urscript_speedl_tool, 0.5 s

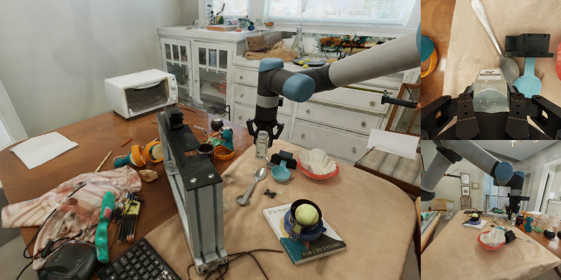R 187 471 758, 0 100 -1, 92 0 -39, 39. Camera 594, -1 52 86, 100 3 0

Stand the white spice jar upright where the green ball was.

speedl(in_tool([0.044, 0.231, -0.056, 0.00, 0.00, 0.01]), a=5)
rq_move(254)
